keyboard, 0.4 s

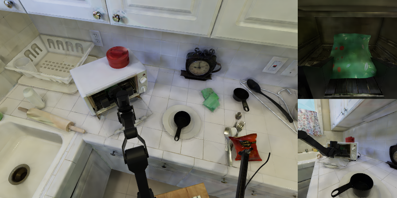R -216 723 580, -52 14 84, 85 0 53, 62. Camera 820, -1 82 58, 100 1 0

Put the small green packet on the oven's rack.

> a1 f1 w2 e1 z23
